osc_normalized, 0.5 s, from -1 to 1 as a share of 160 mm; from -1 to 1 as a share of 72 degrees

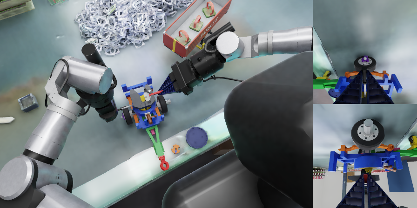R 385 -25 132, 11 77 -63, -99 16 3, 7. L 405 154 123, -3 -3 -100, 99 -15 -2, 10. Camera 92 151 918, 31 -17 -94, -48 -88 0

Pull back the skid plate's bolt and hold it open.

[0.002, -0.004, 0.000, 0.000, 0.000, 0.000, 1.00, -0.012, -0.076, 0.001, -0.004, -0.002, -0.002, 1.00]
